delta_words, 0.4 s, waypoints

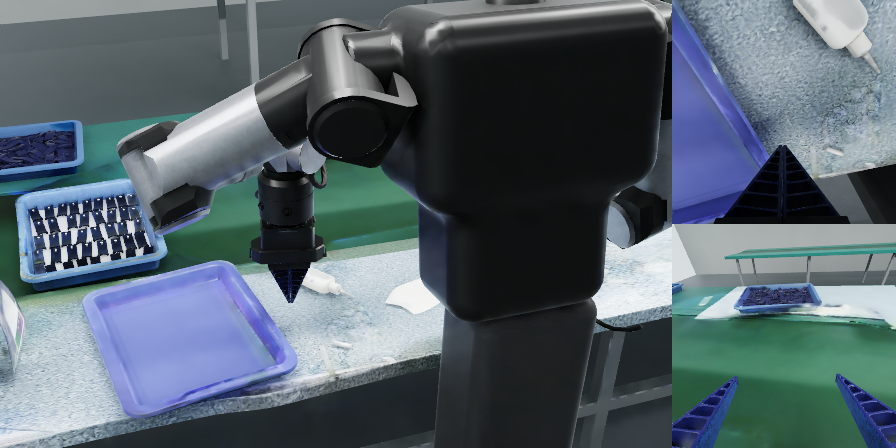R 253 750 1567, -43 27 86, 90 3 44, 103. L -77 819 1161, 1 100 1, 100 -1 9, 3. Camera 888, 0 50 86, 100 0 0

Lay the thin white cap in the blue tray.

L right 28 down 11 near 15 ccw 25 open 12
